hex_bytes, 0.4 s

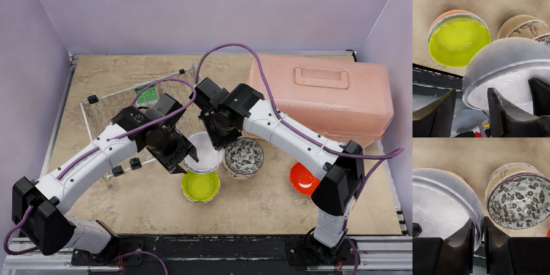R 22 780 403, -15 94 30, 91 2 40, 10. L -65 786 351, 27 95 16, 69 -31 66, 40. Camera 966, -2 88 48, 100 2 0

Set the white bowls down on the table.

800800800800800800FFF8028068048008008009B5
